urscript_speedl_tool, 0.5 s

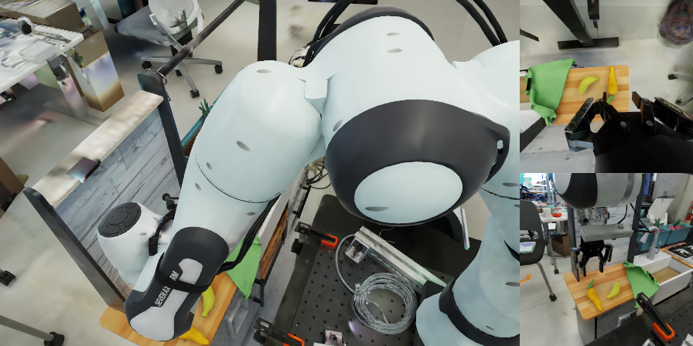R -189 772 274, 7 100 -5, -43 -2 -90, 58. Camera 914, 0 74 67, 100 0 0

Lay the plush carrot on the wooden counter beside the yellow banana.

speedl(in_tool([-0.001, 0.000, 0.001, 0.00, 0.00, 0.00]), a=5)
rq_move(79)
